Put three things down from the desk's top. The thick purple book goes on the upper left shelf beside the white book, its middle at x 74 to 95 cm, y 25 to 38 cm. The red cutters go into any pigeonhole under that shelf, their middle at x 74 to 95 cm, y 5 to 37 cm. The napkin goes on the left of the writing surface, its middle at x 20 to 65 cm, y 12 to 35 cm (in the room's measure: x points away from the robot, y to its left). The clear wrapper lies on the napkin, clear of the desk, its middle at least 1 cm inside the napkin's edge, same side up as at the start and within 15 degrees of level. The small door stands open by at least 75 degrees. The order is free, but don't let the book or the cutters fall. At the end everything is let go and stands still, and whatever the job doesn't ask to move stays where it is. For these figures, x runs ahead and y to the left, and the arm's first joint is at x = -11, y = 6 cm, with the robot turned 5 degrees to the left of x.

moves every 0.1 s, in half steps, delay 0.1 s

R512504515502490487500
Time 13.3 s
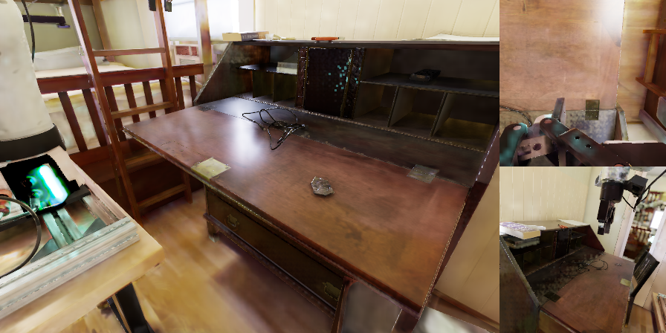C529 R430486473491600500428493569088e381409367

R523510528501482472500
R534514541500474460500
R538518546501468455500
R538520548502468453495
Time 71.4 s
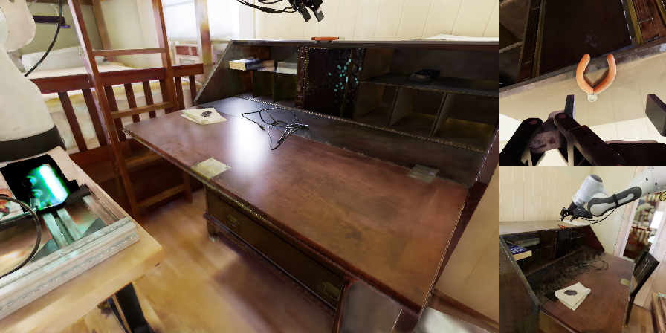C529 R554492481562575522469498595071e431427385

R504510494495498504500
R503508497
R500504500
hold
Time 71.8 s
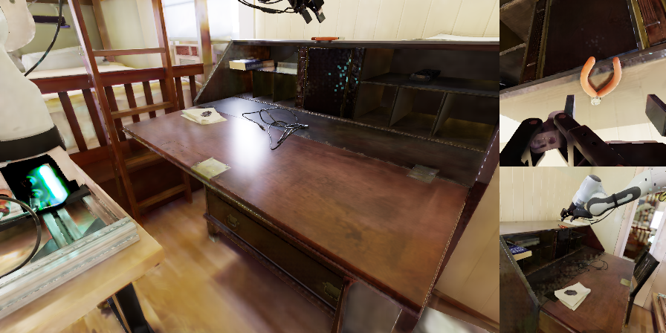C529 R555493480561576521468500595071e432428386

hold
hold
hold
hold
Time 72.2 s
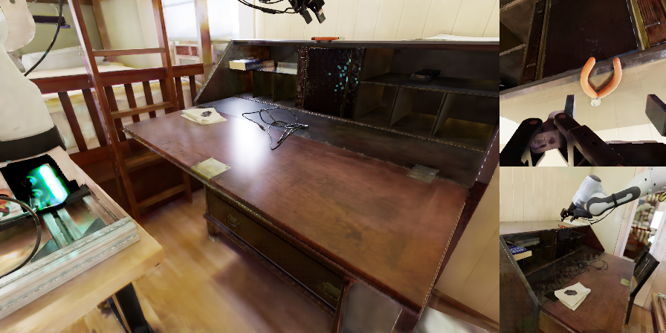C529 R555493480561577521468500595071e432428386

R507510502
R516522503500502500500
R525532506
R532540507500504500500
R539542509499506498500
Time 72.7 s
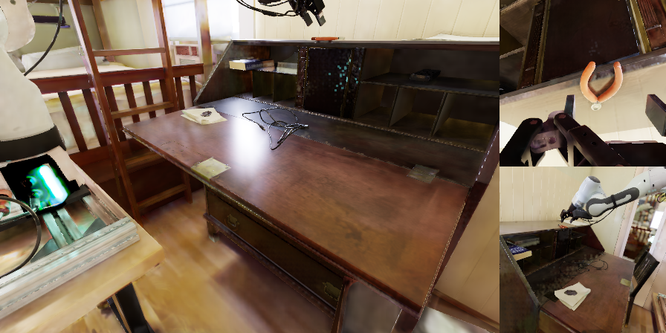C529 R557497480560577521468499595071e434430386

R542540510499506496500
R544538510499506496500
R544536510501508496500
R536524506501508496500
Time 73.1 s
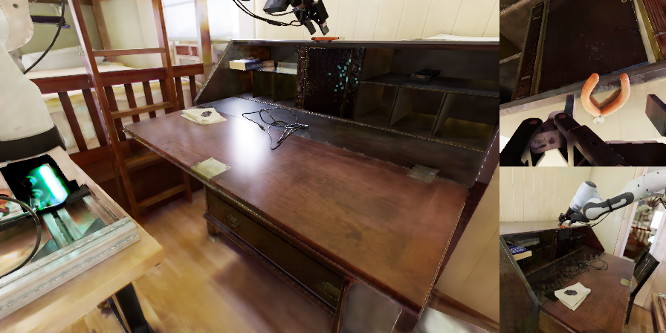C529 R561503482559578520469500595071e438434389

R527512503500506494500
R518502502500506494460
R513496500500506494460
R510494498501506496460
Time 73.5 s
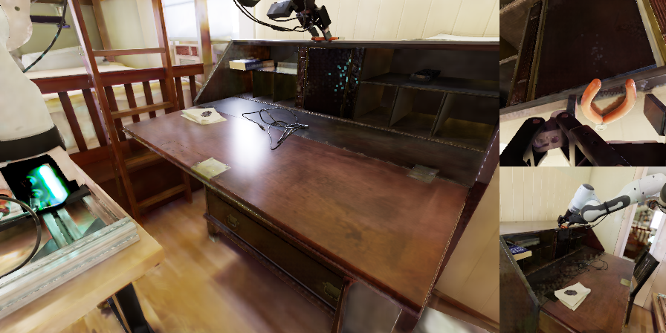C529 R563505483559578519470500595059e440437390

R509496497501506496460
R507500495501504496460
R506500498501502497460
R504500499501502497460
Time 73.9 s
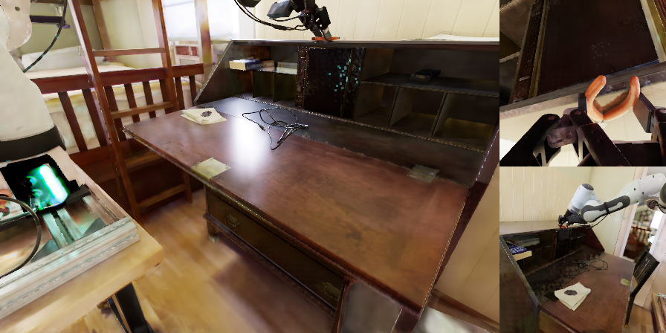C529 R564505482561577518472500596050e440437390

hold
hold
hold
hold
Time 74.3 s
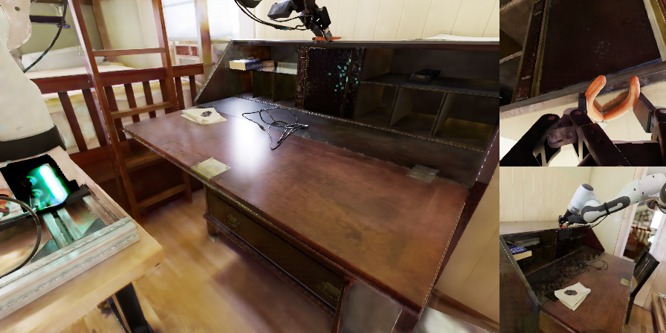C529 R564504482562577517473500596050e440437390

R495466498
R489430493
R489432493
R484446491
R481470490498498505490
R481486490496496508490
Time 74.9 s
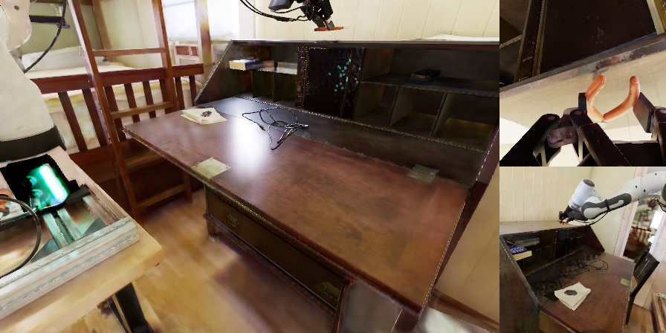C529 R565497482564574518473500596050e439436390

R481494490496496508490
R482494492496496508490
R484492491498498505490
R487492492
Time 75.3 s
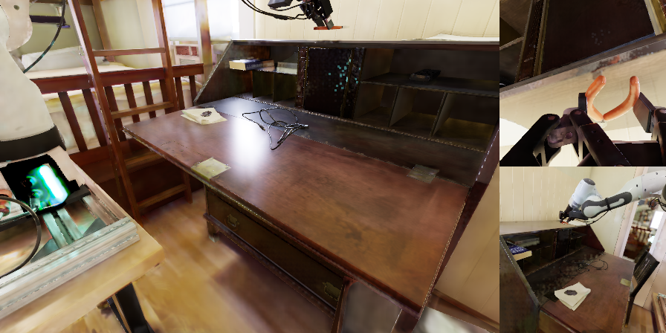C529 R564496482562576518472500596050e439435389

R489496493
R492502495
R494504496
R497504497
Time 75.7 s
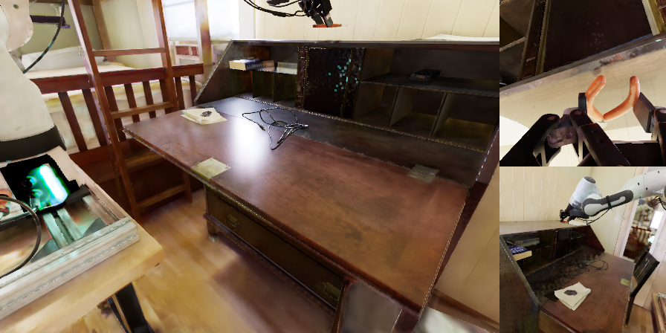C529 R563496481561577518472500596050e438434389

hold
hold
hold
hold
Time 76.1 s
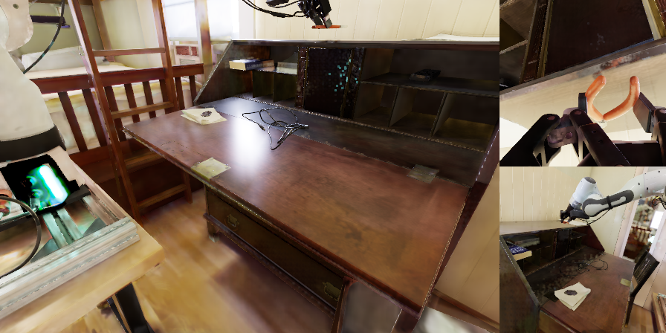C529 R563496481561577517472500596050e437433388

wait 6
R472500504502490499490
R443498506502482499490
R414498503500474500490
R423498498498478501490
R414496493497476499490
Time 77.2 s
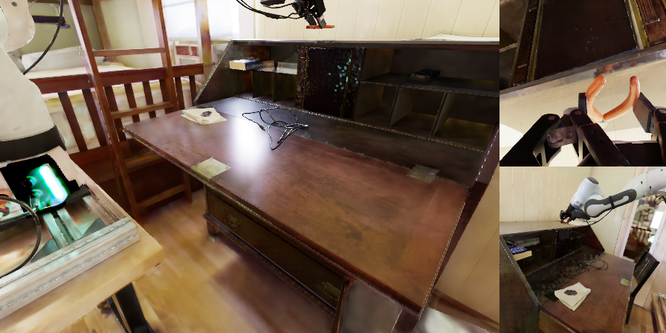C529 R555496483559577524464499593050e434430386

R408496493497474499490
R398498494497470499490
R420498490497476499490
R418496491497476497490
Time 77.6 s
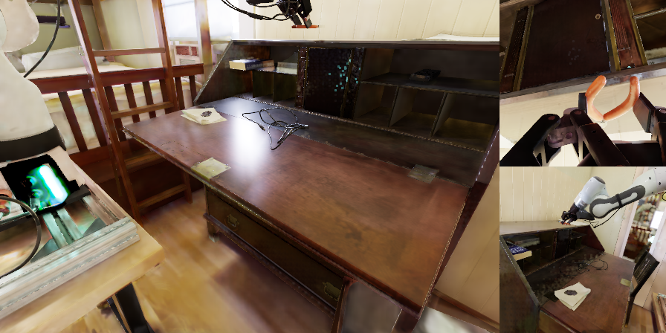C529 R543496483556577531453498588050e427423382

R414494493499474496490
R403494497499470496490
R423492494499476496490
R423498494499478496490
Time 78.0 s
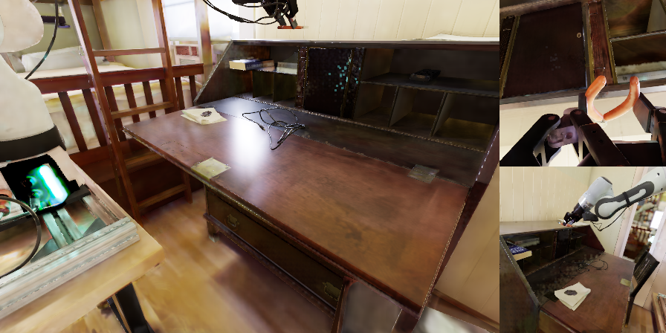C529 R530496484551577538443498582050e420419379

R420502497498476494490
R423504500498476494490
R436526504498480494490
R451548507500484494490
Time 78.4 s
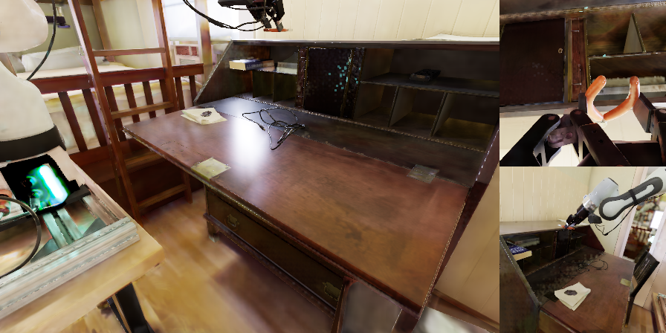C529 R519499484547578542434499575050e414416378

R469550509501488496490
R484562514502490495490
R498570524502494495490
R503582533505496496490
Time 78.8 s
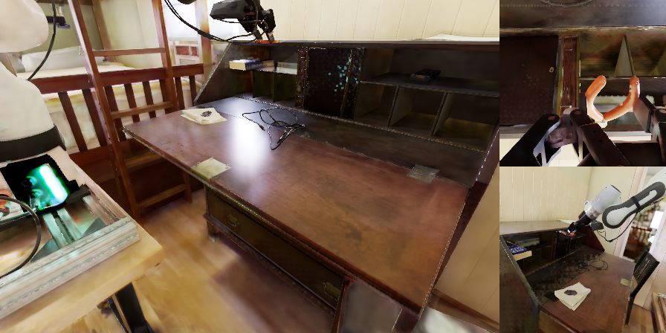C529 R514509482546578542432501573050e414416379

R505564537506496498490
R505570538506496500490
R508572540506498500490
R511580543506498498490
